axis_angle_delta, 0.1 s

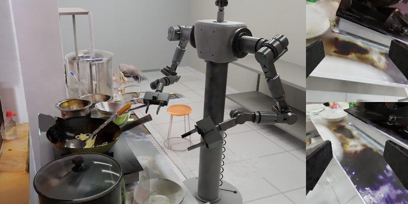R 404 -153 208, 69 62 -37, 67 -74 0, 65. L 462 277 189, 84 -39 -37, -24 -89 39, 81. Base. Head 0 28. Camera 1444 1438 969, -52 -78 -34, -84 55 0

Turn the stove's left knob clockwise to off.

left gripper: 8.0
base: 0.9 -0.4 0.9
